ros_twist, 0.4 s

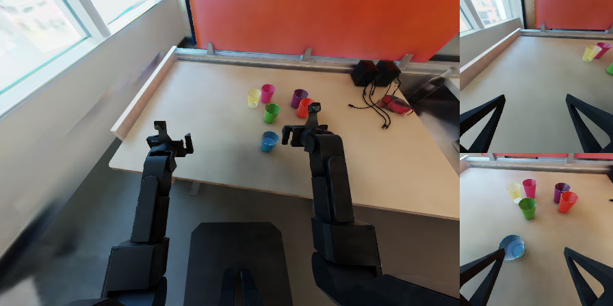R 562 -226 177, 79 0 -62, 0 -100 -1, 99. L 552 236 170, 92 2 -38, 2 -100 -1, 99. Base. Camera 217 23 612, 50 1 -86, -1 -100 -2

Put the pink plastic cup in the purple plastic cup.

right_twist: {linear: {x: 0.000, y: 0.000, z: 0.000}, angular: {x: 0.00, y: 0.00, z: 0.00}}
right_gripper: {position: 0.099}
left_twist: {linear: {x: 0.000, y: 0.000, z: 0.000}, angular: {x: 0.00, y: 0.00, z: 0.00}}
left_gripper: {position: 0.099}
cmd_vel: {linear: {x: 0.050, y: 0.004}, angular: {z: 0.040}}
